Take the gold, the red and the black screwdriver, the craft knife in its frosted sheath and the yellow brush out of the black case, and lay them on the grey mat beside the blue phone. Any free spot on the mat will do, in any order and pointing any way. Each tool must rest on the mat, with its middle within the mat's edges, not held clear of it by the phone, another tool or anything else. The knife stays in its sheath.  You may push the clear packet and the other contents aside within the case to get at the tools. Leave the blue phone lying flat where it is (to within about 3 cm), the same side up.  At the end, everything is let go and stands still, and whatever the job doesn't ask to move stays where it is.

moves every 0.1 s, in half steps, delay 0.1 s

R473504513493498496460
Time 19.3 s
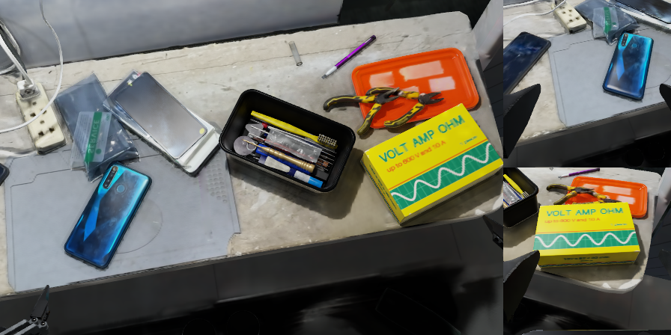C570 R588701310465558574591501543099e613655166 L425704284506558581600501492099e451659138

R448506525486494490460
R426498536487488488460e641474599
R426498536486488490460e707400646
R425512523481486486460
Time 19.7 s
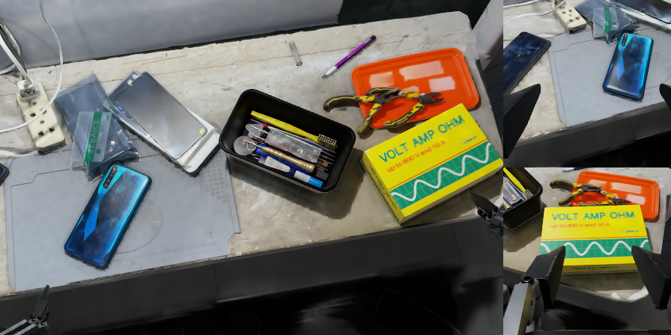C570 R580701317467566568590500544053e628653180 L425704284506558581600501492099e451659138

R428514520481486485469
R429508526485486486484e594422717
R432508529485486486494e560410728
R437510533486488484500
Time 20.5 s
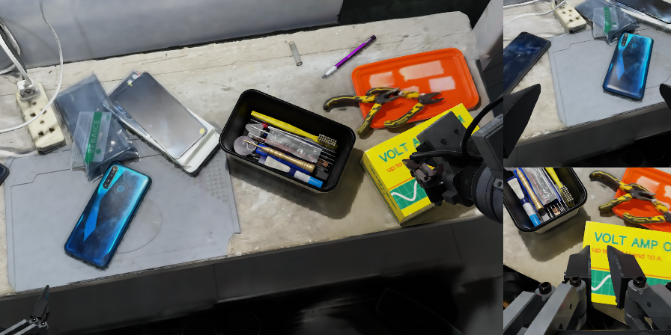C570 R555706325472584546581494559016e653605265 L425704284506558581600501492099e451659138

R399506557486482482500e438616626
R384504559486478484500e417576645
R376502559487478488500e399528651
R397496557496480493500
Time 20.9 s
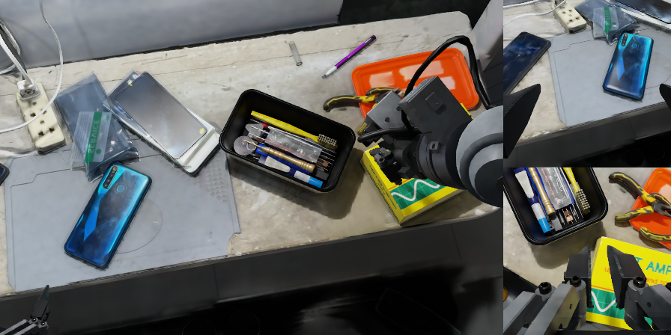C570 R537707333476591535571492570016e642612284 L425704284506558581600501492099e451659138

R440504546499484487500
R443510540501482488500
R441510542503482488500
R443516540505482489500e412454557
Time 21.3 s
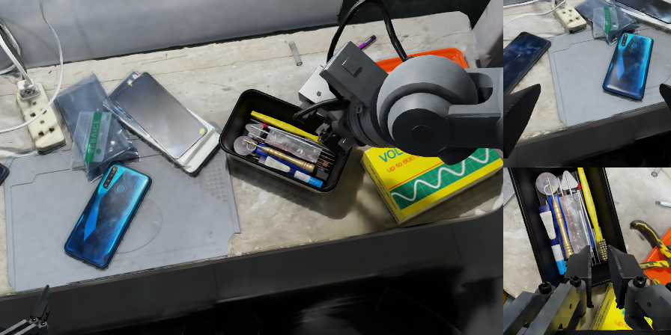C570 R525709340478592532562488578016e626607300 L425704284506558581600501492099e451659138

R441518540505480491500e414464549
R472512528504488495500
R476514527505492495500
R469520523505490495500e444474522
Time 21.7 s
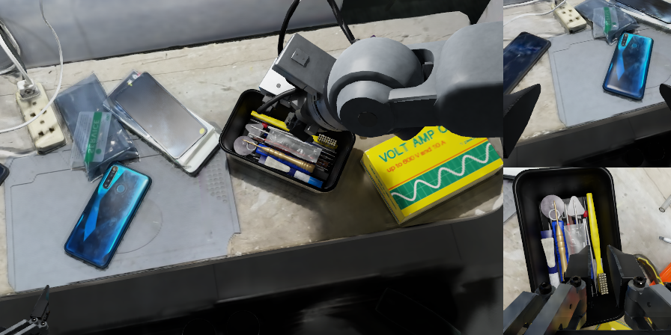C570 R516711346479592532552482584016e612601308 L425704284506558581600501492099e451659138

R464522519503488497500e433466523
R487510517503494497500
R493510517505496497500
R486512513505494497500e458474509
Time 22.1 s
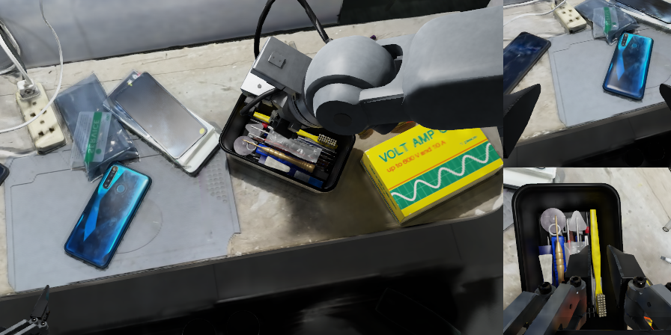C570 R510715348479592533546480587016e602597312 L425704284506558581600501492099e451659138

R483514510502494499500e450464509
R491508512503496497500
R496508514502498499500
R493508509502496499500e464472503
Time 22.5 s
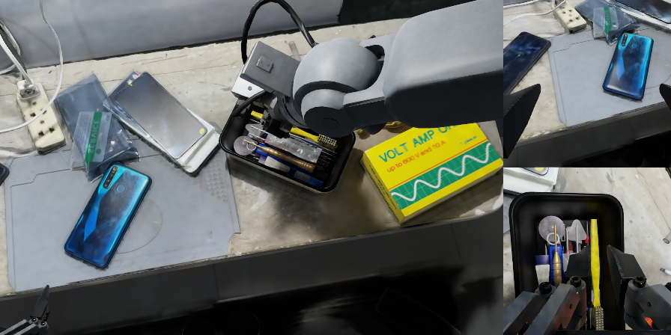C570 R507717350478592534542477588016e595593313 L425704284506558581600501492099e451659138

R493510509e454464502
R493506511502496499500
R497506512
R498502506e480486499
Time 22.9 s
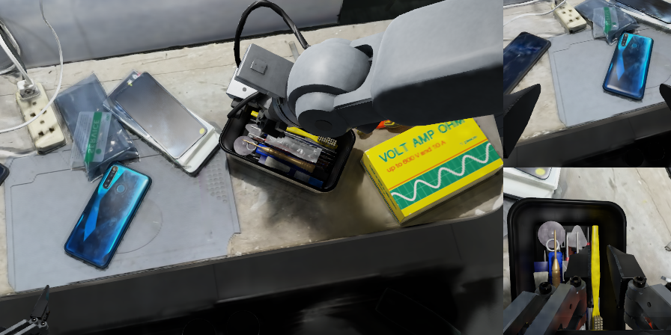C570 R506719351478591534540477589016e589589314 L425704284506558581600501492099e451659138

Re482486499
R501498504
hold
hold
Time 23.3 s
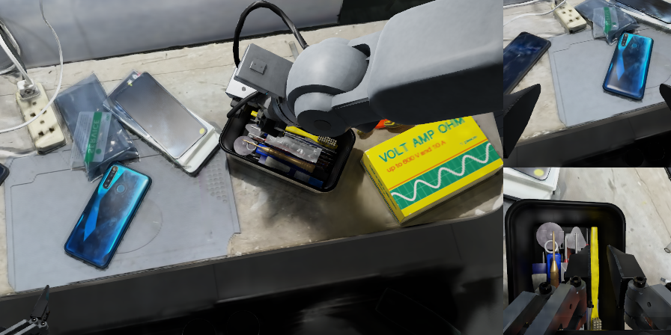C570 R505719351478591534540476589016e587588314 L425704284506558581600501492099e451659138

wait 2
R501526504501496498500
R499554510
R505568512500496500500
R509566513
R509550511
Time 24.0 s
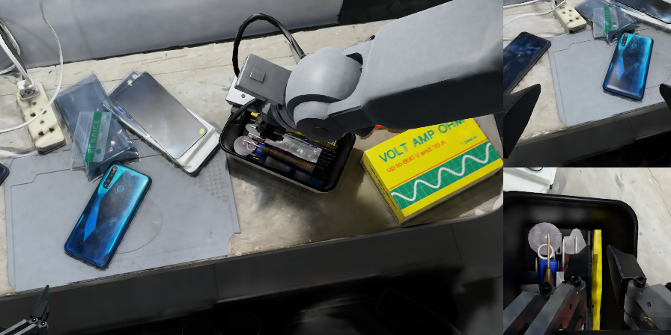C570 R505728353477591534537476590016e585594315 L425704284506558581600501492099e451659138

R506536508
R501516504500500500484
R501506502501500498484
R500500500500498500490
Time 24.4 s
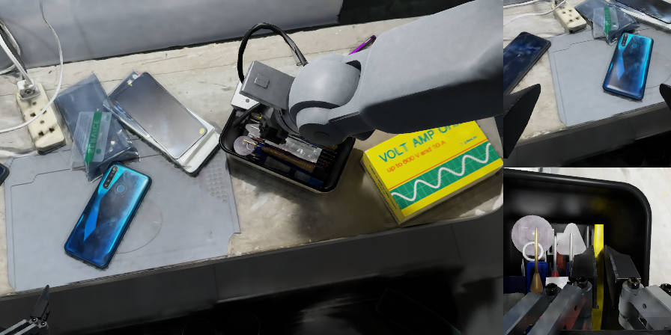C570 R506734354477591534537476590010e584598317 L425704284506558581600501492099e451659138

R500500500500500500490
R502500501500500500490
R502480501
R500460500
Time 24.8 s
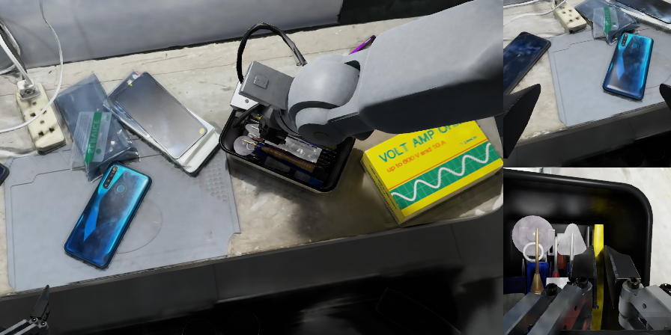C570 R506734354477591534537476590010e584597316 L425704284506558581600501492099e451659138

R498430499
R497414497
R496442499
R496480499
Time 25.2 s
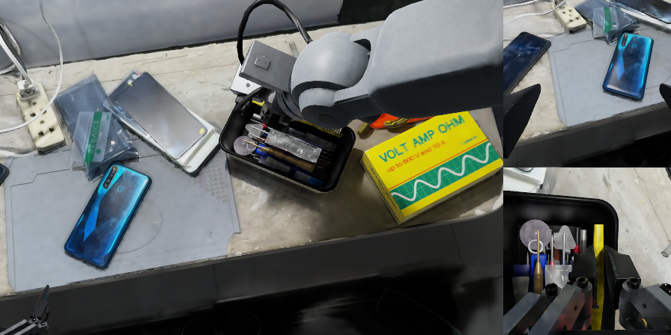C570 R506720356477591535537475590010e587589314 L425704284506558581600501492099e451659138

R500502494
R499502496
R499502496
R501502496
R501502496
hold
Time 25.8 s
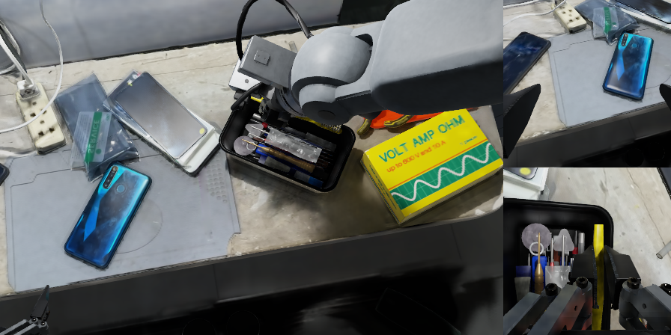C570 R506720355477591534537476590010e587588314 L425704284506558581600501492099e451659138

hold
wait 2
R479500478500486500490
R458500455500472500490
R458498455500474500490
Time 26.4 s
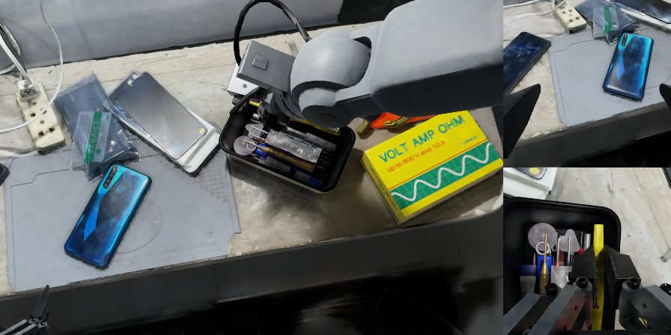C570 R504720352475591532531476592010e586588314 L425704284506558581600501492099e451659138

R460496458500478500490
R453496454502478501490
R444498445500474500490
R457498459500480500490
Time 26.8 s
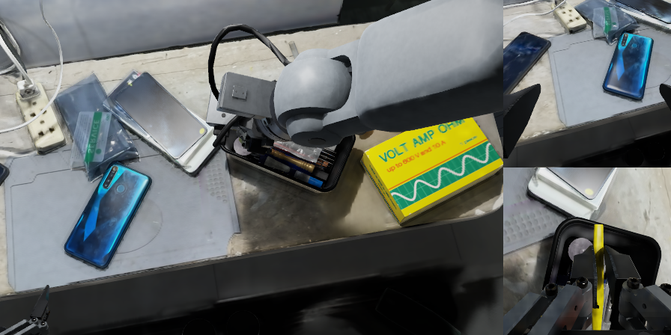C570 R495721342470591528515476596010e581587314 L425704284506558581600501492099e451659138

R461496462502482501490
R453496454502478501490
R443496443499474502490
R459496462500482500490
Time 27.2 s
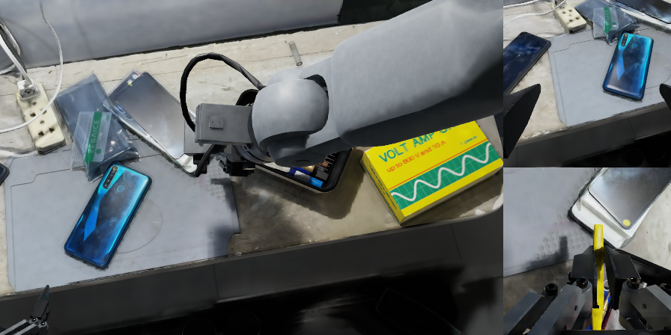C570 R487721333466591523501476597010e576587314 L425704284506558581600501492099e451659138

R461496462500482500490e484512504
R453496454502476501490e482516505
R443498443499476502490
R458500457500482500490
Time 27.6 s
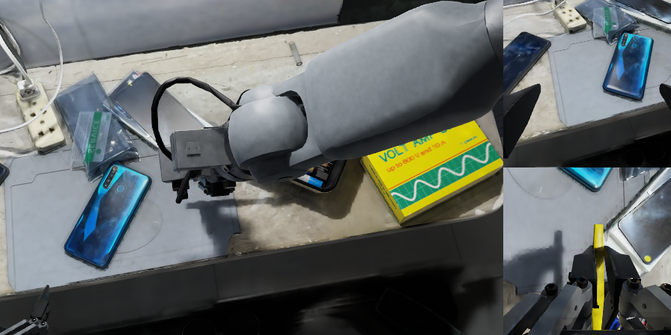C570 R478720324463591518486476596010e571588315 L425704284506558581600501492099e451659138

R459502460500482500490
R454504456500478500490e476522504
R444504447499474502490e474530505
R458502464499484502490
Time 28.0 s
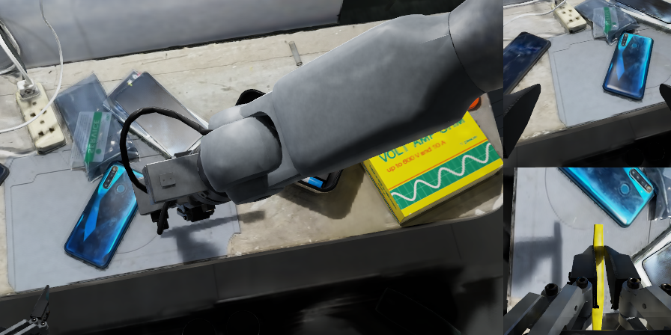C570 R470721314461591512472476593010e565590315 L425704284506558581600501492099e451659138

R468524475501486502490
R474544482502486501490
R481552480501488498490e487560509
R483538487500492500490e499558510
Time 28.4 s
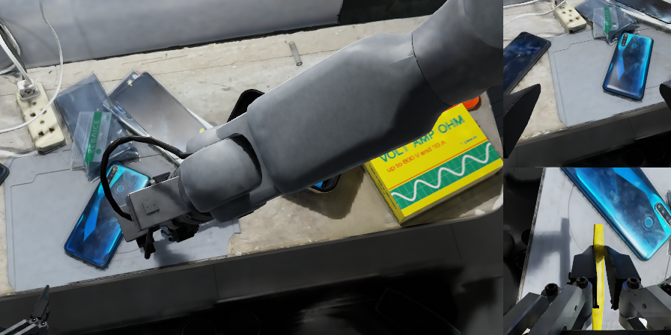C570 R464727308460591508462476589010e560596316 L425704284506558581600501492099e451659138

R486522492
R492518500
R493520502
R498522501e509536505
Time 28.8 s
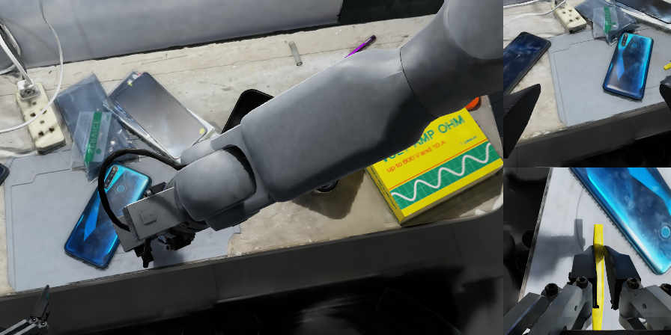C570 R462732306459591506460476588010e560604317 L425704284506558581600501492099e451659138

R497516503e513536506
R497512503
R495510505
R496512505
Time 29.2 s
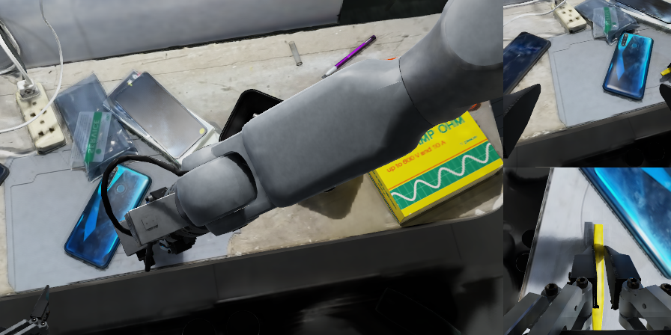C570 R462736306459591506460476588010e561609318 L425704284506558581600501492099e451659138

R497512503
R497508503502498501514e506520502
R497504503e510518503
R497502503
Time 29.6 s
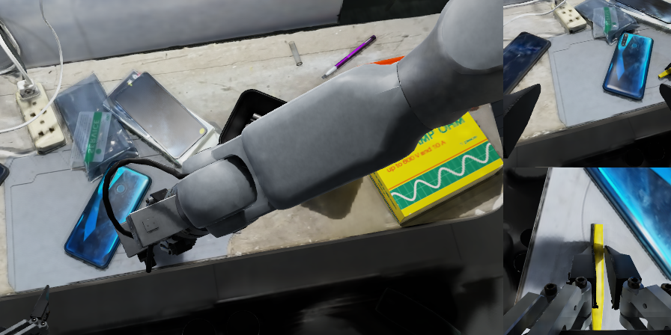C570 R462738306459591506459476588015e561611318 L425704284506558581600501492099e451659138

R498500501500500500494
R500502500500500500492
R499502502500500500494
hold
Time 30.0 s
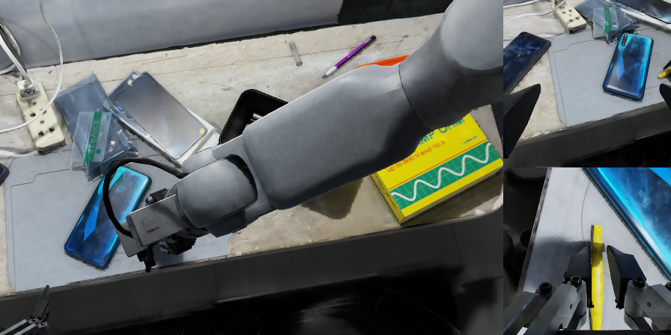C570 R462738306459591506459476588015e562612318 L425704284506558581600501492099e451659138

R499500504
hold
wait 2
R501468502500502500500
R501436502500506500500
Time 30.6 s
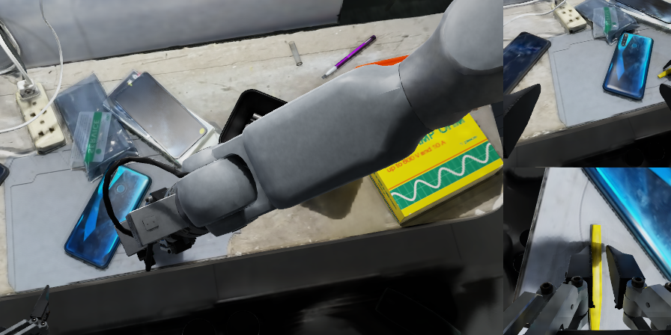C570 R462737307459591506459476588015e563611318 L425704284506558581600501492099e451659138

R514408518498520501500
R529402531498532501500
R542436545498530501500
R542468543498524501500e533452494
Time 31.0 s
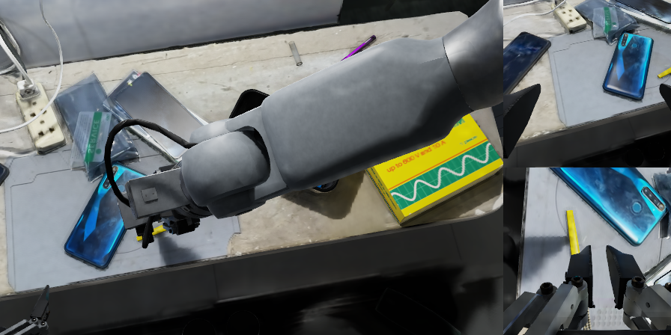C570 R467722313461591512474477594015e570604318 L425704284506558581600501492099e451659138

R551490549498524499500e521450493
R534492536500514500500
R536500535498514499500
R543502541498520499500e516474494
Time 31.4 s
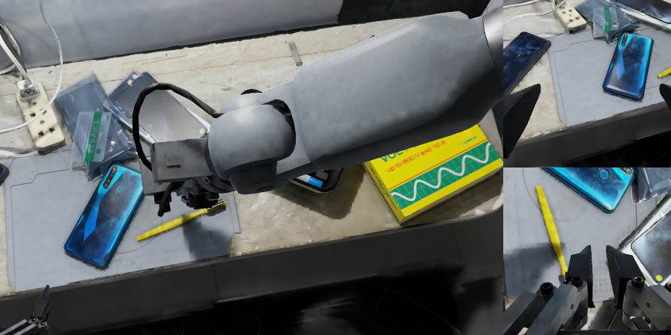C570 R474719321463591516488478597015e576597317 L425704284506558581600501492099e451659138

R554504554498524499500e517468492
R535502539500514500500
R537502539500516500500
R543502547498522499500e516482494
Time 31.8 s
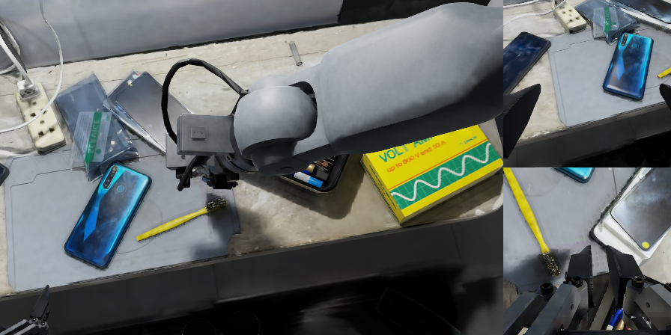C570 R482720329465592519500479598015e580594316 L425704284506558581600501492099e451659138

R553504556498526499500e516478494
R534500542501516498500
R537502539500516500500
R542502545498520501500
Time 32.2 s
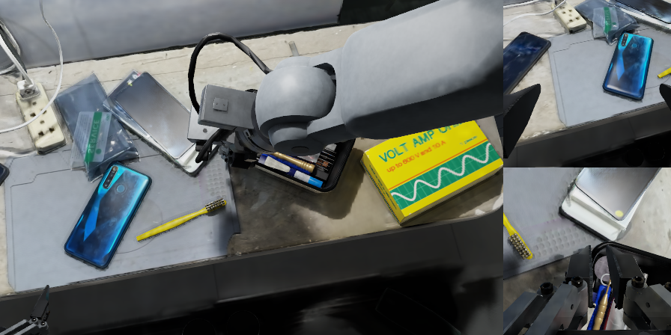C570 R490721337468592523514481597015e582591315 L425704284506558581600501492099e451659138

R546502550498522499500e512484495
R535502539500516500500e497480495
R528500533501514498500
R526502528498514499500
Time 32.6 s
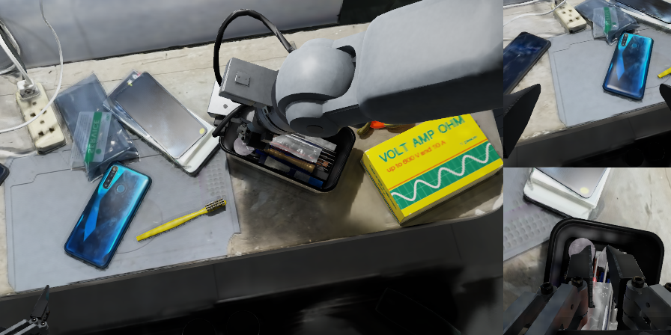C570 R498722345471592526526482595015e585590314 L425704284506558581600501492099e451659138

R518500524500512500500
R518502519500510500500e494488498
R514502510498508499500e488486497
R513498514500506500500
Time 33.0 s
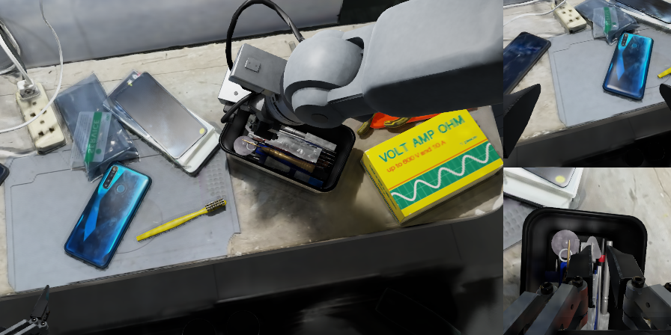C570 R502722349473593527534483593015e585589314 L425704284506558581600501492099e451659138

R509498513500506500500
R509500511500506500500
R509500511500506500500
R508500508500506500500e492490498
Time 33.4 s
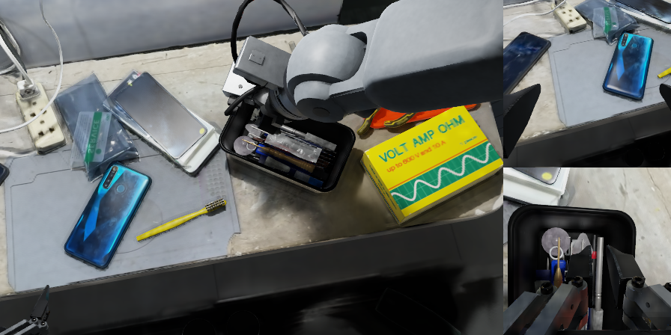C570 R503722352474593528537482591015e585588314 L425704284506558581600501492099e451659138

R505500504e490490497
R501498502
hold
hold
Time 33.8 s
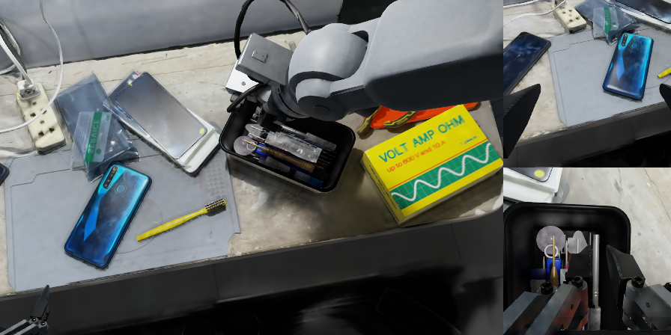C570 R504722352475593529539482590015e584588314 L425704284506558581600501492099e451659138

hold
R501524504
R502548507500502500500
R508562508
R506558508500502500500
R504544507
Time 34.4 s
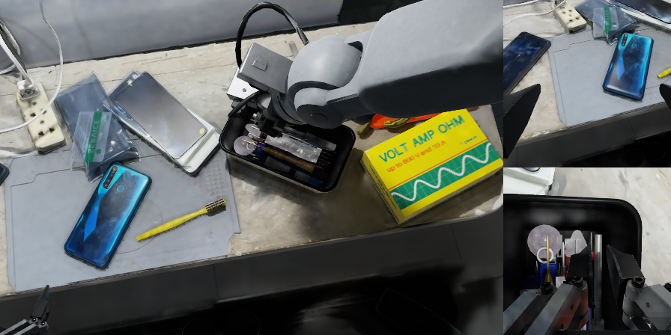C570 R505730354475592529540482590015e582593316 L425704284506558581600501492099e451659138

R505532504
R501514504500500500485e505520504
R501506502498500499485e508514502
R498502499498502499492
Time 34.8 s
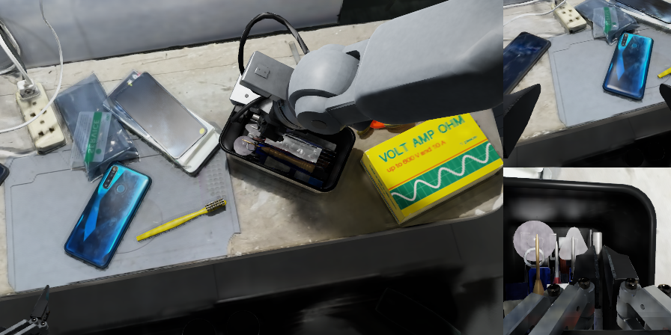C570 R505736354476593529540482590008e582597317 L425704284506558581600501492099e451659138

R499500502500502500494
R498500499500500500494
R499500498500500500494
R498478499
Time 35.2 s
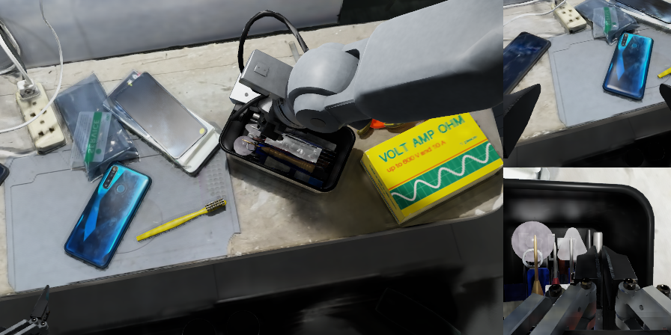C570 R505736355476593529540482590007e582597317 L425704284506558581600501492099e451659138

R500456500
R498422501
R498406499
R496436499
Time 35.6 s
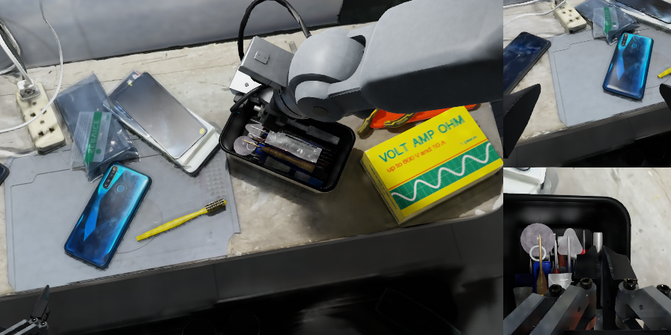C570 R506726355477593529541482590007e584592315 L425704284506558581600501492099e451659138

R497478497
R502502494
R503502497
hold
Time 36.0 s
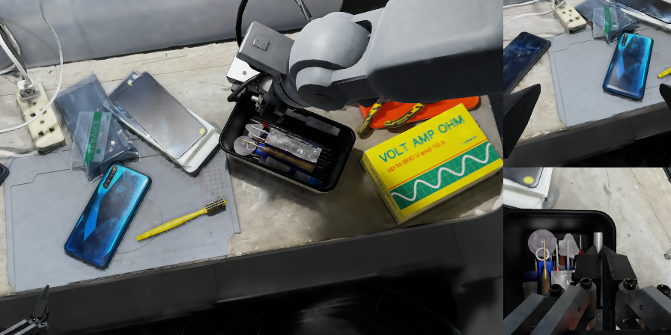C570 R505720355476593529541482590007e586587314 L425704284506558581600501492099e451659138

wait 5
R482500476500486500494
R461500452500470500494
R465500459499476502494
R467498462500482500494
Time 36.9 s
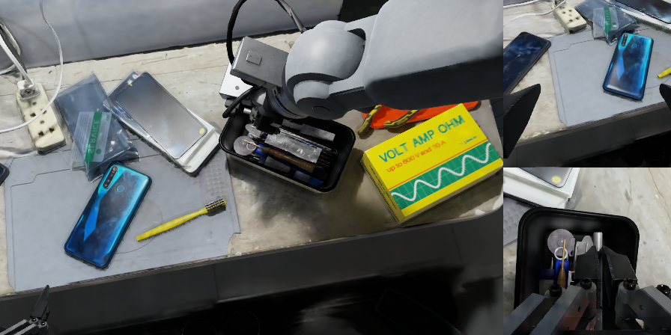C570 R501721349473593526530483594007e584587314 L425704284506558581600501492099e451659138

R461498454500478500494
R449498438500474500494
R448496440502474501494
R446496440501474502494
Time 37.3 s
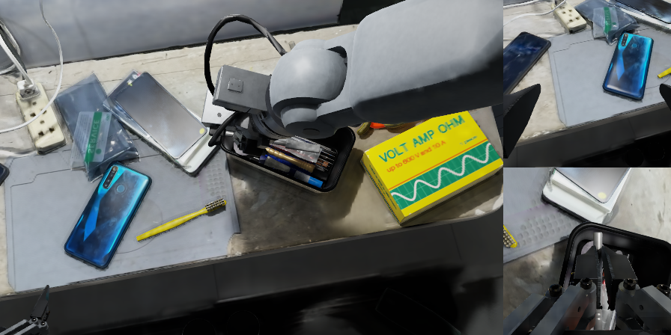C570 R494721340470593522516483597007e580586314 L425704284506558581600501492099e451659138

R448496440499474502494
R450496441500474500494
R448496440500474500494
R448496440500474500494e480516505
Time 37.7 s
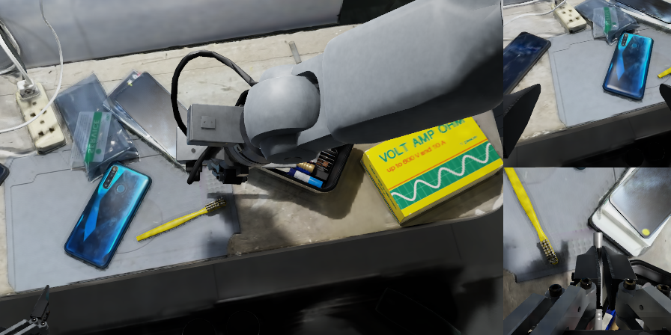C570 R484721328466593516498483598007e573585314 L425704284506558581600501492099e451659138

R447496442499474502494e483522508
R447498438498474501494
R447498438499474502494
R447504442501474502494e468522504
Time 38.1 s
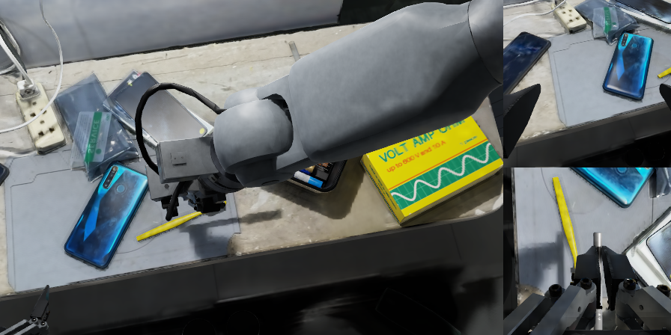C570 R475720316464593509480483597007e568588315 L425704284506558581600501492099e451659138

R451512443500474500494e469534506
R451516443498476499494
R459530462499482502494
R473542478501488502494
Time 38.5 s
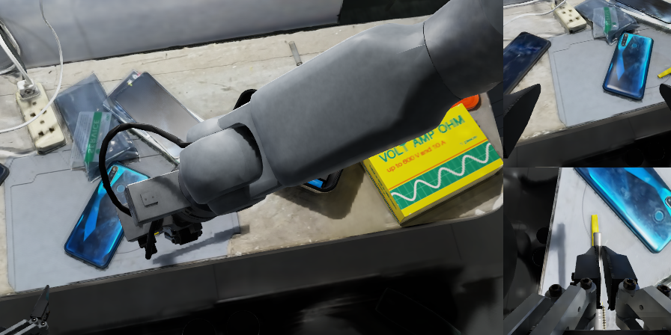C570 R466723305463593502464483592007e561593315 L425704284506558581600501492099e451659138

R487548486500494500494e495562511
R488538491500494500494e505560512
R488524492
R492516500
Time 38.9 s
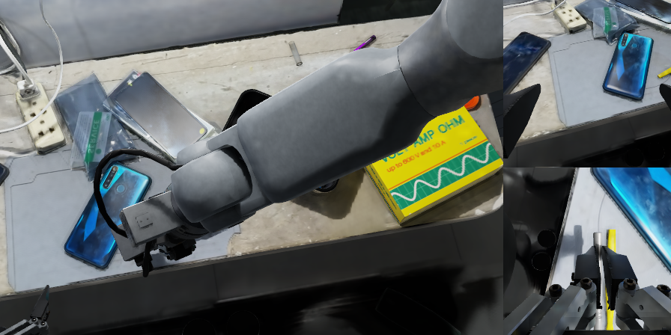C570 R463732301463593500459483589007e559602317 L425704284506558581600501492099e451659138

R495516503
R496518501e509534505
R496516501e511536505
R496512501
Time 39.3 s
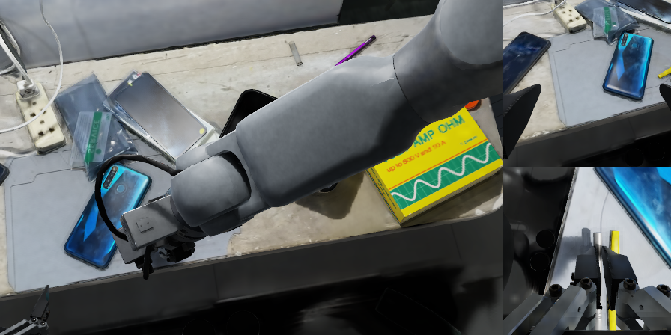C570 R463735301463593500458483589007e559606317 L425704284506558581600501492099e451659138

R495510503
R497512503
R497510503
R497506503502500501514e506516502
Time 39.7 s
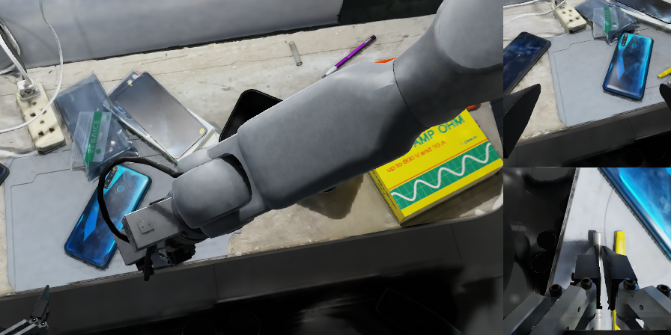C570 R463737301462593500459483589007e560610317 L425704284506558581600501492099e451659138

R495502503e508516502
R496500501
R496500499500500500495
R498500499500500500492
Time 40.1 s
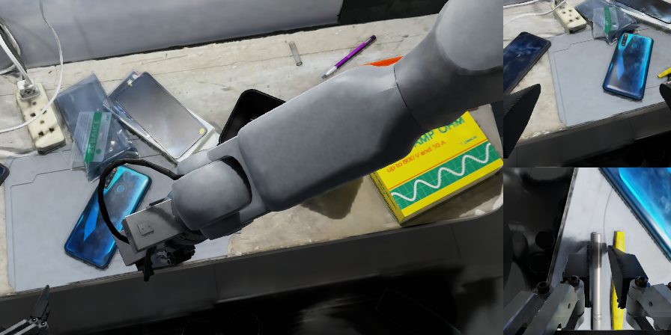C570 R463738301462593501459482589017e560612318 L425704284506558581600501492099e451659138

R498500501500500500493
hold
hold
hold
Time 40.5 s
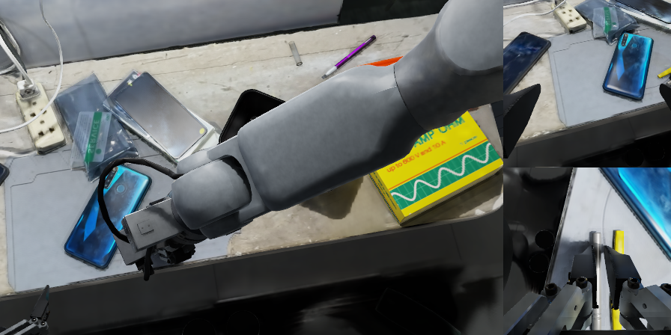C570 R463738301462593501459482589011e561611318 L425704284506558581600501492099e451659138

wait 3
R502468501498502499500
R502436501498504499500
R519408515498520501500
R541404526493532502500
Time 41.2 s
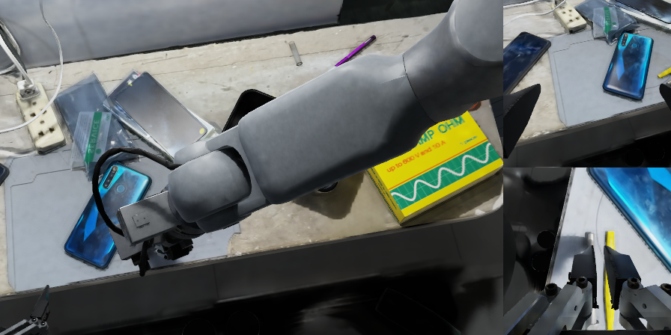C570 R463730302463593501462484591011e564607318 L425704284506558581600501492099e451659138

R556438532493530502500
R557470534496524501500e548448492
R566492533494524498500e534444491
R546494529499514498500
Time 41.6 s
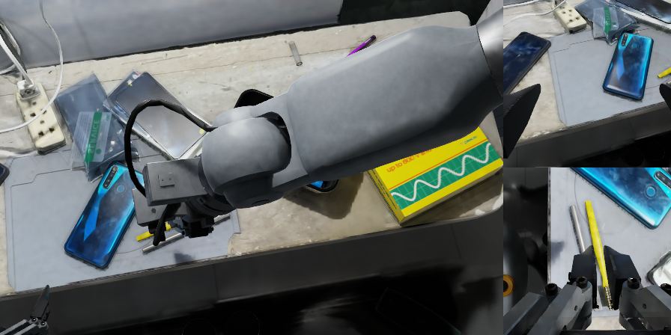C570 R473720308462593504482488598011e576600317 L425704284506558581600501492099e451659138

R548502528498514499500
R554504529496520501500e531472492
R570506540494526498500e534464489
R546502527499516498500
